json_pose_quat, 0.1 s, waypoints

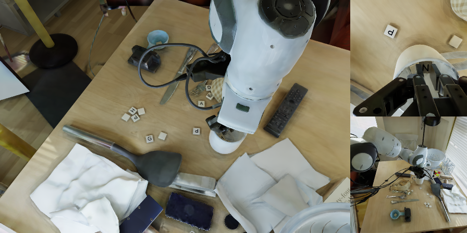R 713 127 72, -2 -1 -100, -41 91 0, 17. Camera 961 -1 596, -47 0 -88, 0 100 0
{"arm": {"position": [0.713, 0.127, 0.072], "rotation": [0.011, 0.210, -0.978, 0.001], "gripper": 0.017}}

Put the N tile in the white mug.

{"arm": {"position": [0.719, 0.127, 0.072], "rotation": [0.004, 0.203, -0.979, -0.001], "gripper": 0.000}}
